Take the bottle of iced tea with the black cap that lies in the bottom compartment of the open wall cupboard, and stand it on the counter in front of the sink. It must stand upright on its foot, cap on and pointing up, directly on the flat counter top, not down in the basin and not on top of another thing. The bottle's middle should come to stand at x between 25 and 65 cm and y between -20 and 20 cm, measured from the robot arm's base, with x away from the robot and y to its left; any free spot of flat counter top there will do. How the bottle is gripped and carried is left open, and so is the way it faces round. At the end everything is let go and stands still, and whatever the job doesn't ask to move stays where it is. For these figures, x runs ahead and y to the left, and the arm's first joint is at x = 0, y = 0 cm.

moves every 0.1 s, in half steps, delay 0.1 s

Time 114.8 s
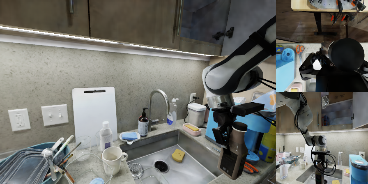C512 R596584343519592466409503458063e609450273

R487564490
R488544487
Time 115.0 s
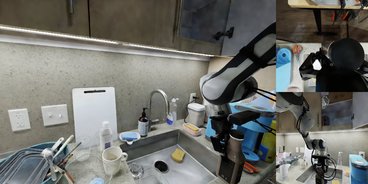C512 R596591343520592465409503458063e607453277

R488522487
R488508484497502506490
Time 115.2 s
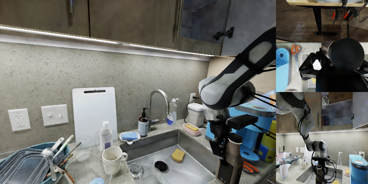C512 R596595344520592465410503457063e606455279

R488502484497502506490
R489500483
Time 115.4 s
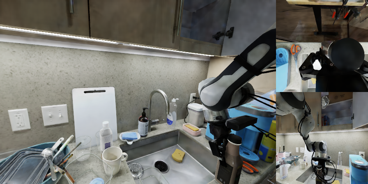C512 R596595344520592465410503458063e606455280

R491500481
R492500480
